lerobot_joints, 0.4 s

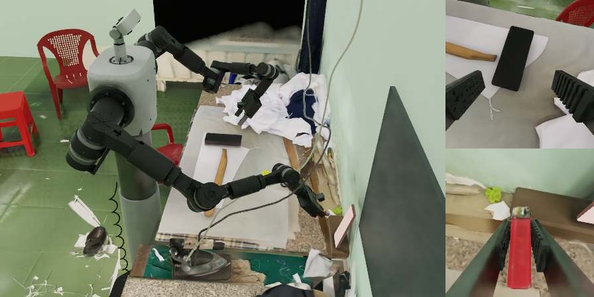R joints -33 83 35 -50 30 52 25, 785 -164 61, 63 13 -77, 21 -98 1, 23. L joints -127 -62 131 -93 -76 122 114, 418 405 130, -54 -14 -83, -25 97 0, 80. Camera 541 -1560 1297, -9 82 -56, 99 10 0
{"right_j1.pos": -32.8, "right_j2.pos": 82.6, "right_j3.pos": 35.4, "right_j4.pos": -49.8, "right_j5.pos": 30.0, "right_j6.pos": 52.1, "right_j7.pos": 25.4, "right_grip.pos": 29, "left_j1.pos": -127.1, "left_j2.pos": -62.2, "left_j3.pos": 131.3, "left_j4.pos": -92.9, "left_j5.pos": -76.2, "left_j6.pos": 122.1, "left_j7.pos": 113.9, "left_grip.pos": 100}

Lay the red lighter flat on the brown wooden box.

{"right_j1.pos": -29.9, "right_j2.pos": 89.3, "right_j3.pos": 41.7, "right_j4.pos": -29.4, "right_j5.pos": 28.2, "right_j6.pos": 43.0, "right_j7.pos": 20.2, "right_grip.pos": 0, "left_j1.pos": -127.1, "left_j2.pos": -62.2, "left_j3.pos": 131.3, "left_j4.pos": -92.9, "left_j5.pos": -76.2, "left_j6.pos": 122.1, "left_j7.pos": 113.9, "left_grip.pos": 100}
